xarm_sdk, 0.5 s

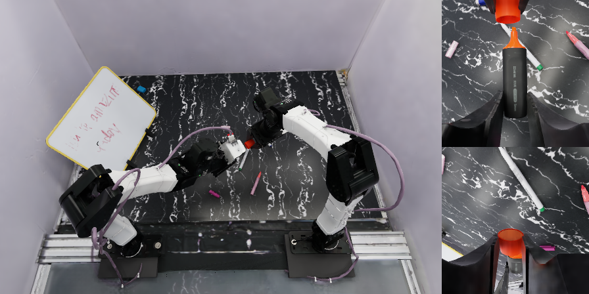R 326 -97 124, 25 13 -96, -82 -50 -28, 25. L 265 -4 117, 55 -67 -51, -84 -48 -26, 25. Camera -192 24 970, 51 -1 -86, -1 -100 0
right.set_servo_cartesian([326.0, -97.3, 123.7, -163.8, -1.2, -58.9])
right.set_gripper_position(202)
left.set_servo_cartesian([264.9, -4.1, 117.2, -152.8, -55.3, -82.8])
left.set_gripper_position(205)

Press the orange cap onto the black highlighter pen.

right.set_servo_cartesian([318.7, -89.0, 118.4, -165.3, -1.3, -59.8])
right.set_gripper_position(0)
left.set_servo_cartesian([264.7, -3.9, 116.9, -152.4, -55.1, -83.2])
left.set_gripper_position(0)
